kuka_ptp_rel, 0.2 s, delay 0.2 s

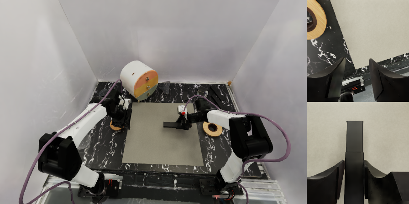R joints 10 102 55 -18 -59 -63, 329 -121 73, 8 88 -47, 100 -7 4, 34. L joints -15 91 73 -55 12 -4, 291 186 134, 22 -27 -94, -25 -94 21, 44. Camera -81 8 817, 62 2 -78, -1 -100 -3

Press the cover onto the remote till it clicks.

R: PTP_REL {A1 -3.88, A2 3.22, A3 4.99, A4 -6.32, A5 -0.72, A6 -5.20}
R: GRIP(18.0)
L: PTP_REL {A1 -0.10, A2 0.10, A3 0.01, A4 0.10, A5 -0.04, A6 -0.10}
L: GRIP(44.3)
